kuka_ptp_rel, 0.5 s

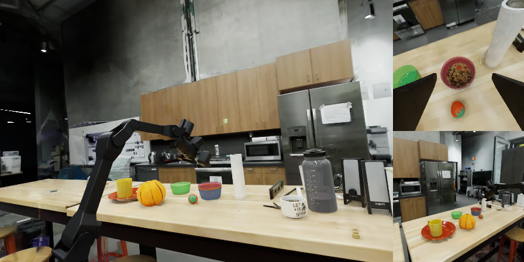R joints -10 115 105 -30 0 12, 557 -103 175, 76 -14 -64, -32 -93 -16, 86. Camera -308 -549 285, 88 47 5, 47 -88 -10

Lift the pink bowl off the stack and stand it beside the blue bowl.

PTP_REL {A1 -3.16, A2 11.07, A3 1.12, A4 10.30, A5 0.13, A6 4.66}
